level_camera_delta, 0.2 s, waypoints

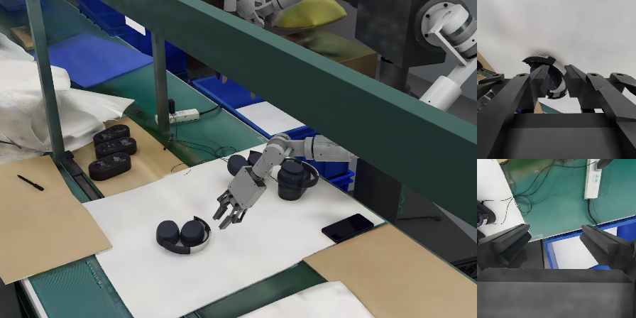R -44 884 2274, -5 100 -3, -30 1 96, 74. L -55 1105 1513, -51 85 9, 52 40 -76, 25. Camera 1188, 0 50 86, 100 0 0

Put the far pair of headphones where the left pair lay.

R501502500500500500500 L447504449461529509501
